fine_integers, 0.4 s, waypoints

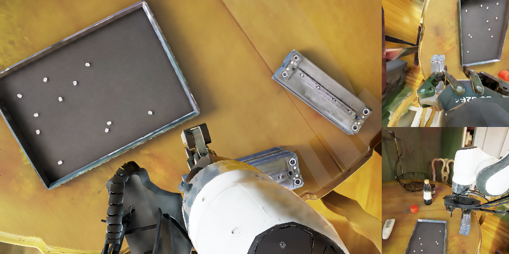R 476 126 125, 1 0 -100, 95 32 1, 54. Camera 583 223 681, -9 -15 -98, 2 -99 15
47563,12602,12509,18217,25472,35,5404

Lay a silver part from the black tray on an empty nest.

56631,27794,5453,18644,25341,-77,2163
